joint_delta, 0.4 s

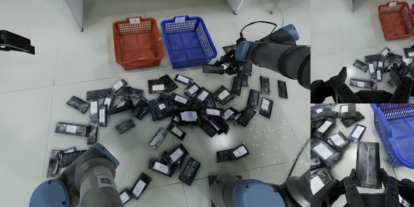R joints -98 -121 -99 -55 130 -99, 597 -354 77, 2 64 -77, 100 -3 -1, 55. L joints -45 -53 -110 -85 71 40, 369 368 442, 48 3 -87, 2 -100 -2, 88. Camera 75 1 753, 42 0 -91, 0 -100 1

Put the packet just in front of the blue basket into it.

R479594496497502633460
